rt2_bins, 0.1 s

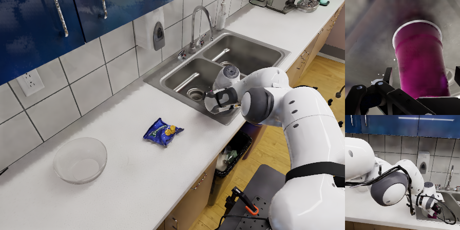R 583 -598 -47, 32 -32 -89, 71 70 0, 87. Camera 130 334 881, 44 -54 -72, -78 -63 0

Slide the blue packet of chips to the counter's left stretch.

0 128 128 128 128 128 128 0
